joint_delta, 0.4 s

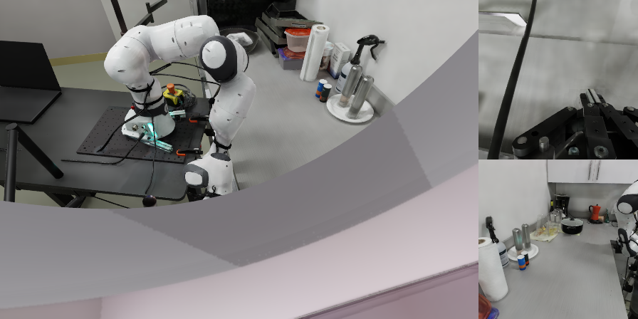R joints -1 72 -35 -129 5 208 54, 331 -420 -107, 4 -57 -82, 93 31 -18, 0. Camera 440 -747 795, -7 63 -77, 99 11 0

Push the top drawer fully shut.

R502527486536504488492499
